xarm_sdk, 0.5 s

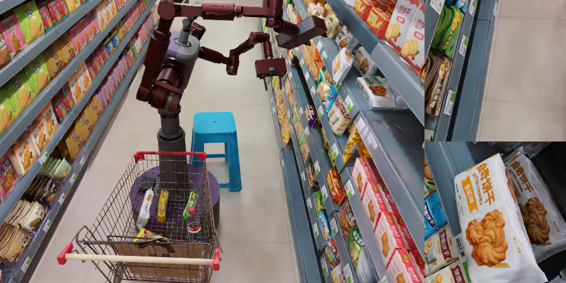R 670 -254 430, 61 69 -38, 74 -32 60, 63. L 550 143 21, 18 -72 -67, -98 -19 -6, 72. Base. Head -8 34. Camera 428 -1716 921, -9 82 -56, 99 11 0
right.set_servo_cartesian([669.5, -253.8, 429.9, 122.9, -44.9, 113.9])
right.set_gripper_position(580)
left.set_servo_cartesian([550.1, 143.1, 21.1, -174.6, -47.6, -83.0])
left.set_gripper_position(664)
base.move(0.0, 0.0, 0.0)
head.move(-8.0, 34.0)

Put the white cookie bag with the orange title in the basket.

right.set_servo_cartesian([696.4, -243.5, 407.4, 130.4, -52.6, 109.2])
right.set_gripper_position(846)
left.set_servo_cartesian([550.1, 143.2, 21.3, -174.6, -47.6, -83.1])
left.set_gripper_position(663)
head.move(-7.9, 34.0)
